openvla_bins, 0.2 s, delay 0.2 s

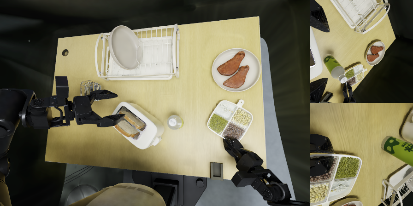R 324 166 745, -31 -52 80, 29 -85 -44, 6. L -117 7 603, 87 -12 48, 40 72 -56, 92. Camera 852, -23 -12 -97

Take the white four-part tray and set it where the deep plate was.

129 129 134 128 128 128 0 128 128 128 128 128 128 254
